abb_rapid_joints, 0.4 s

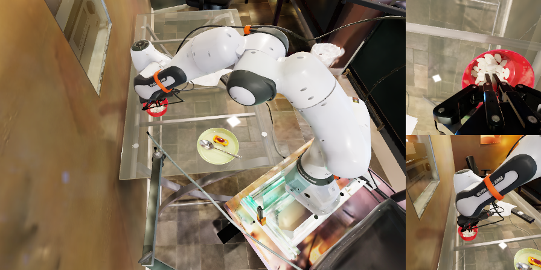R joints 36 48 -13 -83 8 132 42, 655 314 48, 3 -3 -100, 33 94 -2, 9. Camera -49 527 898, 44 -29 -85, -56 -83 0
MoveAbsJ [36.0,48.4,-12.6,-82.9,8.1,131.6,42.0], vmax, fine, tool0;
g_MoveTo 8.6;

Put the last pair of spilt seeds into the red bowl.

MoveAbsJ [34.5,48.9,-11.2,-81.5,9.7,130.0,40.0], vmax, fine, tool0;
g_MoveTo 24.5;
